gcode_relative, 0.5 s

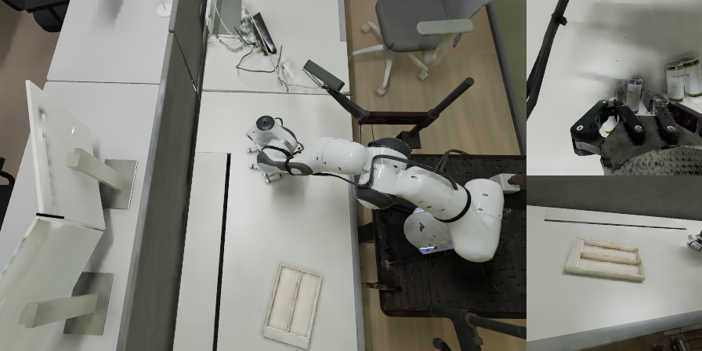R 643 -355 15, -2 1 -100, -6 100 1, 44. Camera 649 151 1325, 0 -30 -95, -100 -1 0

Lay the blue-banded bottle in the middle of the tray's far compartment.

G91 G1 X-2.5 Y1.4 Z2.6 A0.0 B0.0 C0.0 S44.0
